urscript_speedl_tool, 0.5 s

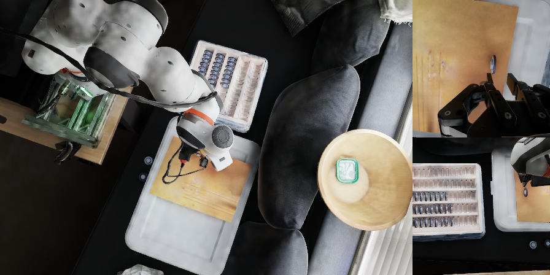R -11 1302 228, -17 99 4, 25 0 97, 31. Camera 1200, 0 98 22, 100 0 0

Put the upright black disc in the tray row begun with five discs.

speedl(in_tool([0.001, -0.001, 0.035, -0.01, -0.01, -0.04]), a=5)
rq_move(163)
